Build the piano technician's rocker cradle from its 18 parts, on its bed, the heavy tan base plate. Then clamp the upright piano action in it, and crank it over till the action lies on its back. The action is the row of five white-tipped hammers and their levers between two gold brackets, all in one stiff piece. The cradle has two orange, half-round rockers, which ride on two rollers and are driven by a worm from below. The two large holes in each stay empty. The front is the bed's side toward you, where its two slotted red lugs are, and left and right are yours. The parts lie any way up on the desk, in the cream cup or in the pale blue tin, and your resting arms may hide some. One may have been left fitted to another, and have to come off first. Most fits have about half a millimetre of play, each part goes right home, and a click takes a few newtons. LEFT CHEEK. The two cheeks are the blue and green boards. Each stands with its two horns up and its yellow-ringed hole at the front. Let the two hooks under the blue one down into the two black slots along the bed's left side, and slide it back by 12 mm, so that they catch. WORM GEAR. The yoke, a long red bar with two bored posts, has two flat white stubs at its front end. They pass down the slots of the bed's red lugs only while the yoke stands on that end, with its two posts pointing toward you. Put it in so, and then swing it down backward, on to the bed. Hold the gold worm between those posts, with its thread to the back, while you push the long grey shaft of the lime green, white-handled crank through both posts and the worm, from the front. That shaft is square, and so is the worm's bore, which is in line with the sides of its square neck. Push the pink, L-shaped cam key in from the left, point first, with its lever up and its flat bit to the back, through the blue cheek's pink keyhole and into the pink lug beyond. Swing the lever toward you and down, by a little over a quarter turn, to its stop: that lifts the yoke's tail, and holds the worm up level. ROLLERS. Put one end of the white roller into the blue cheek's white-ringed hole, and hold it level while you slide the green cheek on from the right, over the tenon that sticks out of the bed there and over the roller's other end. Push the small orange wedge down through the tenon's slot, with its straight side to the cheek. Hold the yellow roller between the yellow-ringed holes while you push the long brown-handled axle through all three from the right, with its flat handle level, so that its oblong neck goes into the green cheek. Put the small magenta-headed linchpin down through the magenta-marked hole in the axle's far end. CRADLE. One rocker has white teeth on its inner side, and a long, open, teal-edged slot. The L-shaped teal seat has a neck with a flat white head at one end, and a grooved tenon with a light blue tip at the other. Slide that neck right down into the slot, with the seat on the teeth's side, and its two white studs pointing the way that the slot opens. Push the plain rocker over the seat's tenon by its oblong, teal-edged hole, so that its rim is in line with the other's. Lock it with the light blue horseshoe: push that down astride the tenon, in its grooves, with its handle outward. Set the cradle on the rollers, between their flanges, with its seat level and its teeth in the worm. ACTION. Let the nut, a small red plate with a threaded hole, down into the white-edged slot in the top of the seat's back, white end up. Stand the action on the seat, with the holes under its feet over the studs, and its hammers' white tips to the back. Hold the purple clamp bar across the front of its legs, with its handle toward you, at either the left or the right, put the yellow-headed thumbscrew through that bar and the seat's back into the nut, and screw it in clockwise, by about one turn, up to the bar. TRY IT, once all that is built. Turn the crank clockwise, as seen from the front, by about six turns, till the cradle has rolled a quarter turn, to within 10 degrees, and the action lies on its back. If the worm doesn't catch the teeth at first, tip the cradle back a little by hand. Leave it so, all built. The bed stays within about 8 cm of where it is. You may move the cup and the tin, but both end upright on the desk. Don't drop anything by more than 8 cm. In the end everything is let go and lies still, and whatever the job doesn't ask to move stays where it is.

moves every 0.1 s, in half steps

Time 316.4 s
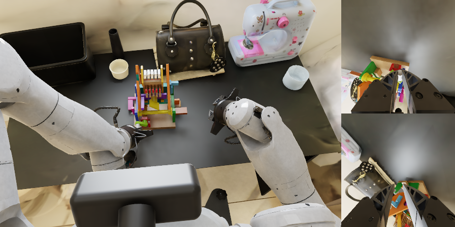C559 R535680363478576561455547424021e587659259 L474699350518579558404526495014e429574310

L538474504
L546484505
L550498505
L558506507
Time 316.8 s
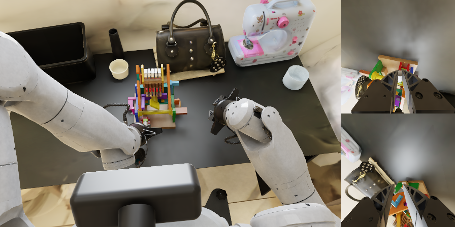C559 R535680363478576561455547424021e587659259 L483696351518579558404526495013e433574311

L538524504
L526532503
L512538503
L500540502
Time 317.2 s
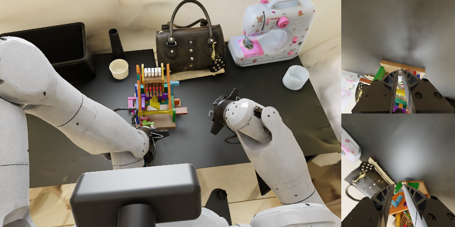C559 R535680363478576561455547424021e587659259 L487703351519579558404527495013e437580313

L486536501
L476532501
L466520500
L460512500e488500499
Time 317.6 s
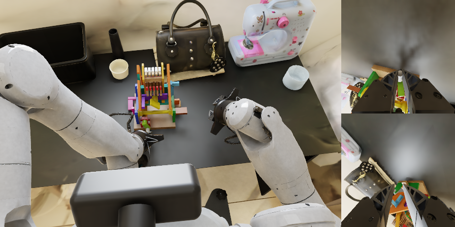C559 R535680363478576561455547424021e587659259 L482709351519579558404527495013e436584314

L460496500e486486495
L460484502
L468472502
L476464503
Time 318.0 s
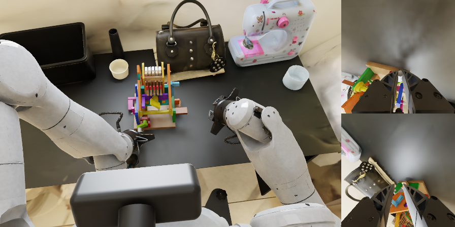C559 R535680363478576561455547424021e587659259 L475706350519579558404527495013e432580312

L490458503
L500454504
L514458505
L526462507
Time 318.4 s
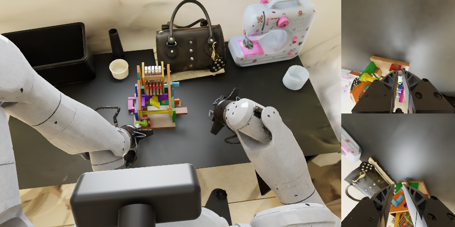C559 R535680363478576561455547424021e587659259 L475699350518579558404526495013e431574310

L538472506
L546482507
L548496507
L548508509
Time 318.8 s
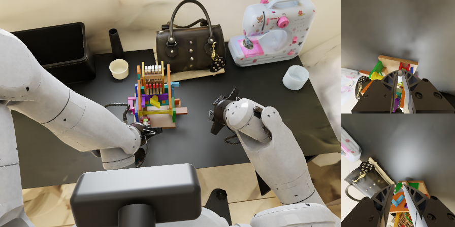C559 R535680363478576561455547424021e587659259 L483697351519579558404526495013e435573310

L536522506
L526532505
L512536505
L500540504
